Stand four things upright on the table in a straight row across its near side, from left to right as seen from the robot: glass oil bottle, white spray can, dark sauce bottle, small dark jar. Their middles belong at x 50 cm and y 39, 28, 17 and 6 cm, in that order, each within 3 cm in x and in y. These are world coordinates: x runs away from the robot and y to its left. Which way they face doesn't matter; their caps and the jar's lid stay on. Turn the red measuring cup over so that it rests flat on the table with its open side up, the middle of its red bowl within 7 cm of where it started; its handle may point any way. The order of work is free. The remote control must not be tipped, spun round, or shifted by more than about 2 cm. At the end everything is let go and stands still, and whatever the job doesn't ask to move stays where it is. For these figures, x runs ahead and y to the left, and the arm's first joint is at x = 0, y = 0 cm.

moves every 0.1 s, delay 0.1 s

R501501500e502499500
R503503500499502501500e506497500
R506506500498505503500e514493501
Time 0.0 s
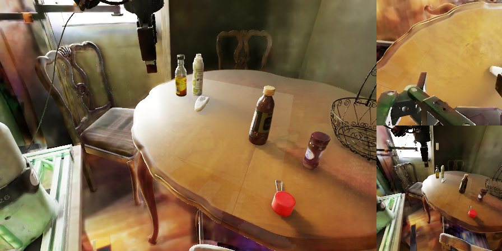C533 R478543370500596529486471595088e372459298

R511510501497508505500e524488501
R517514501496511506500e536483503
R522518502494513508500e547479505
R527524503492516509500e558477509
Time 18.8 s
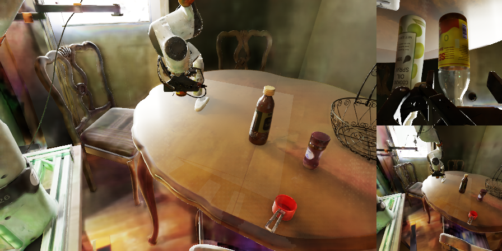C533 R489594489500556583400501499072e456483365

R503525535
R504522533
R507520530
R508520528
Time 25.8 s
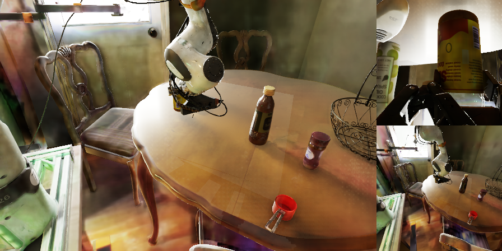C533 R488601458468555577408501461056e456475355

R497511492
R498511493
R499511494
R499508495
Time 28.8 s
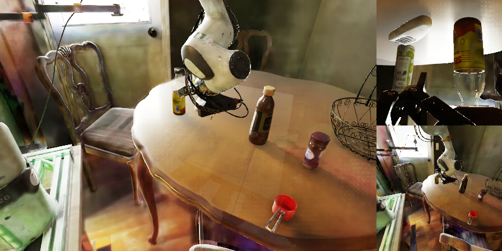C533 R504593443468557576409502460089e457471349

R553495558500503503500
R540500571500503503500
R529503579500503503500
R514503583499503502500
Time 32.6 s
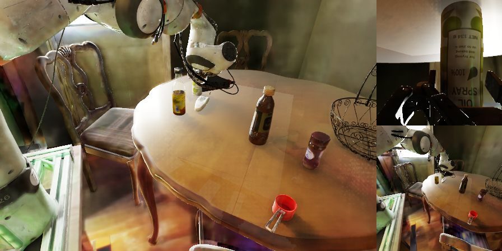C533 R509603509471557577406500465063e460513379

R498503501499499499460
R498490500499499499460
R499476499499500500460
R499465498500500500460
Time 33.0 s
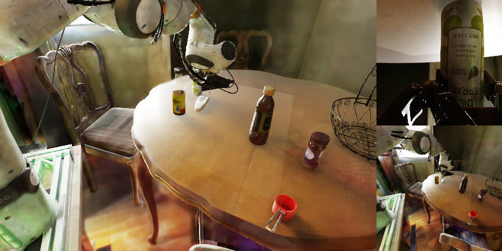C533 R508603510471557577406500465052e459513379

R500453497
R499459496
R496470493
R493483490
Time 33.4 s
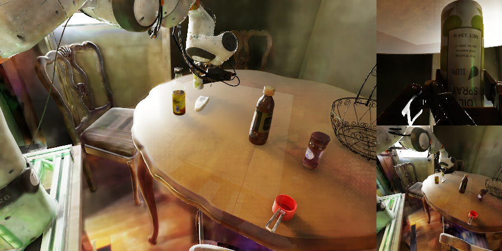C533 R510594512473557578406502466052e458510379

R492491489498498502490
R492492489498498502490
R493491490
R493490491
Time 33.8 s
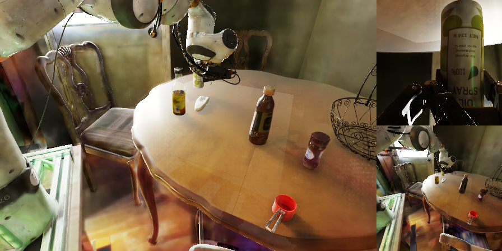C533 R510593511472557577406501465052e458508379

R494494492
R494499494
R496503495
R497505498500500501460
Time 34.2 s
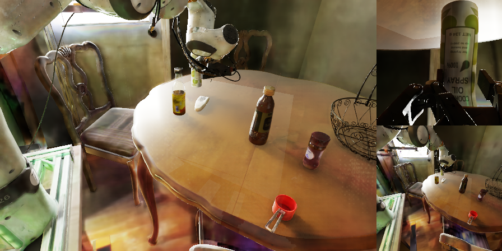C533 R509589510471558576407500464046e458505378

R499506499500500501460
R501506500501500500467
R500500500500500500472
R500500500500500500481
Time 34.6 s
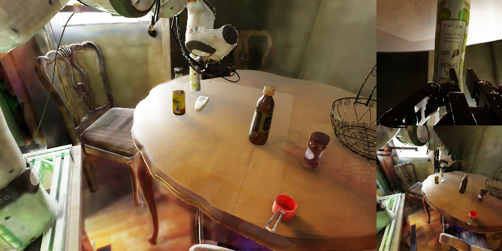C533 R508591509470558576407499464015e457504377

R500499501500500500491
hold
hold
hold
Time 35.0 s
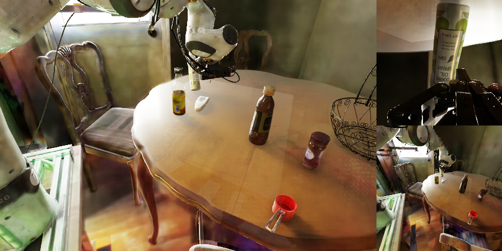C533 R508591508470558576407499464000e458504377

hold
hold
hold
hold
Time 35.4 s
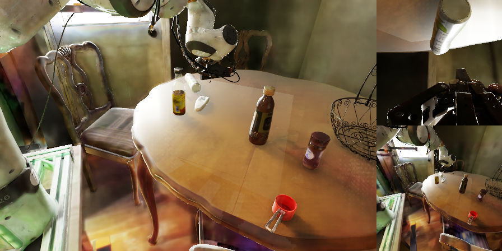C533 R508591508470558576407499464000e458504377

hold
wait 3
R499508512496502499540
R500516523492504498540
R500524534489507496540
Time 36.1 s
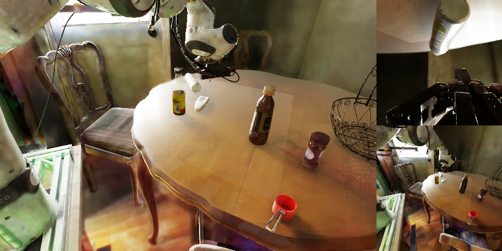C533 R507591509470560574407498464007e457505378

R502531542487510493540
R504529537490509493540
R504529535491510491540
R506526531492510489540
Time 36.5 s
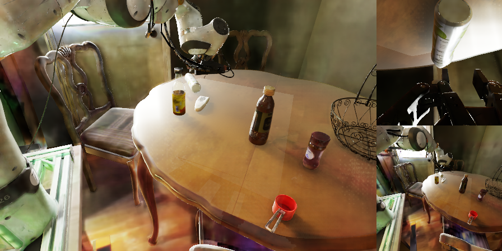C533 R505596516477570568404496471042e452512384

R508522526493510489540
R504520523494511486533
R502518520495512485525
R500515516496510486516
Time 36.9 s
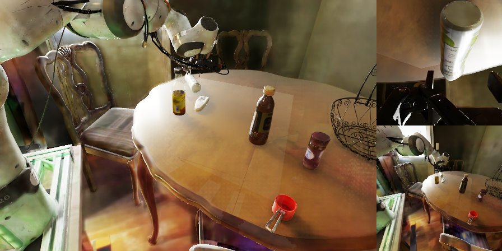C533 R506602521490577562402502481077e447519389

R498512511497510486507
R499511506497510485500
R500510501497509486500
R498509497497509486500
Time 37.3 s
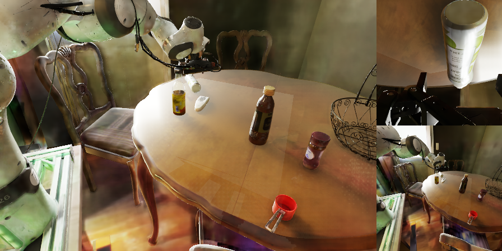C533 R505605524505580560401513491089e440521392

R497508494497508486500
R498506493498507488500
R497504495498504491500
R498501496499502494500
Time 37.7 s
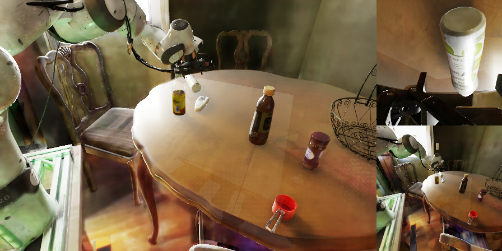C533 R505607523519580557403524498089e434521394

R500499497499501496500
R500499498
R498499499
R496499500
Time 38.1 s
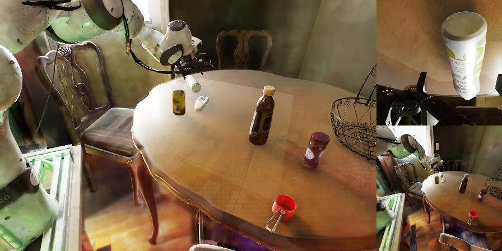C533 R505607522522580556404527499089e432521395

R495499501
R497499500
hold
hold
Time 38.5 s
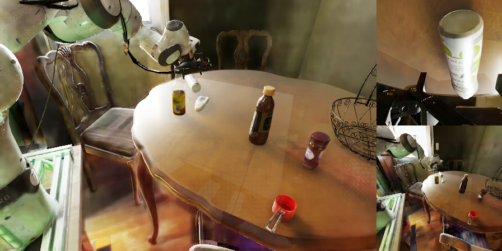C533 R504607522523580556404528499089e431520395

hold
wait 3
R500510500
R500520499
R500528499
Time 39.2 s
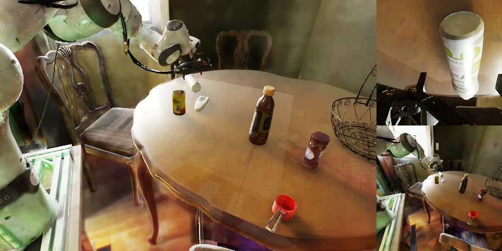C533 R504608521523580555404528499089e431520395

R500533502
R502531507
R504525512503499500500
R506520518504499500500
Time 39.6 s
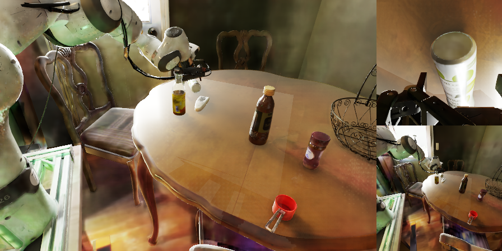C533 R504616519523582553404528499089e431524395

R508517520504499500500
R507513518504499500493
R504511515503499501493
R502508512502498501460
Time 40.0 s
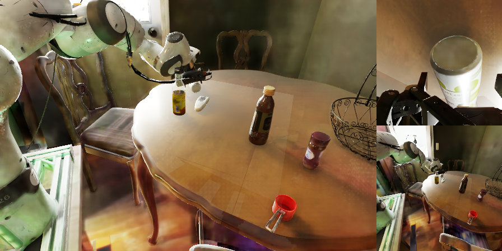C533 R505619521524580555404529500084e433530395

R501505510502498501460
R500504509501498501460
R500505508501499501460
R500502508501499501460
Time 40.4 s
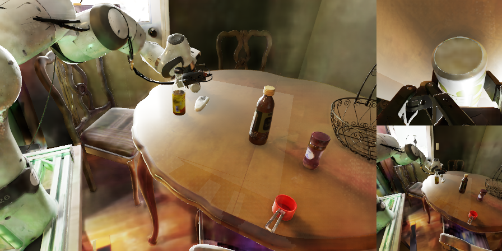C533 R506620522523580555404528499059e434533394

R499502507501499500460
R497489506501499500460
R496475505501499500460
R496464504
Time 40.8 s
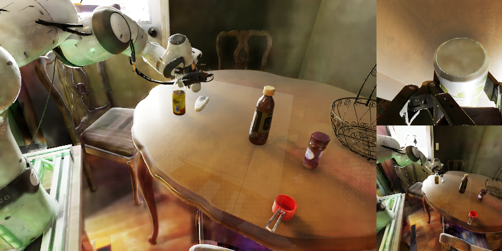C533 R507620523523580555404528499057e435535394

R495452504
R495453504
R494458505e495460502
R492466504e495467501
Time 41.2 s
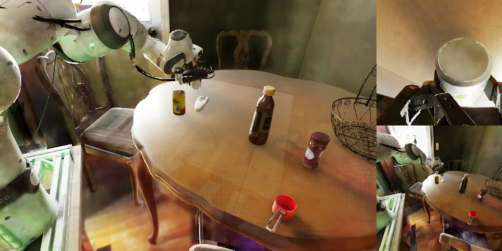C533 R508616523523580555404527500055e435532394

R491474503
R491476504
R492476505
R494476506
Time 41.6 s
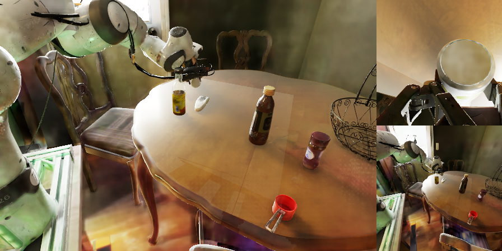C533 R507614523522581554404527499054e435529394

R496479504
R499486502
R501494500
R502500499
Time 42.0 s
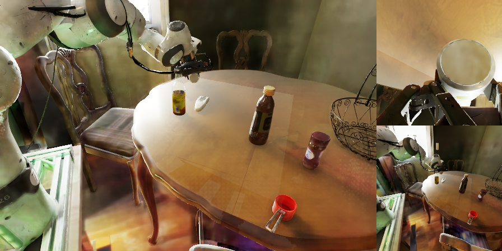C533 R505608524522580556404527499054e434524394

R503503499
R502503500
R501501502
R501500503
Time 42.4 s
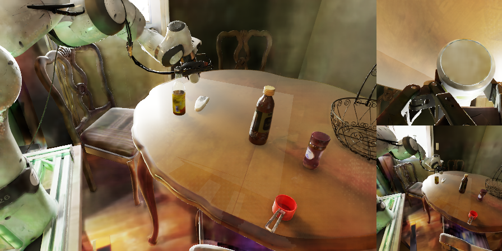C533 R505608523522580556404527499054e434523394

R501499503
R501499503
R501499503
R500500503
R500500503
R500500503
R501500502
R501501502
R501502501
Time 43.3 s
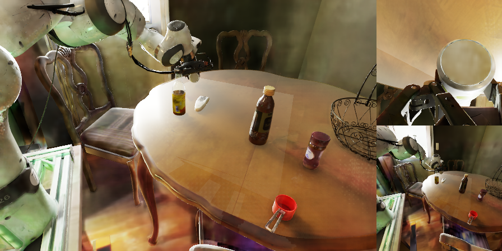C533 R505608524522580556404528499054e434523394

R501502500
R501502500
hold
R502500500
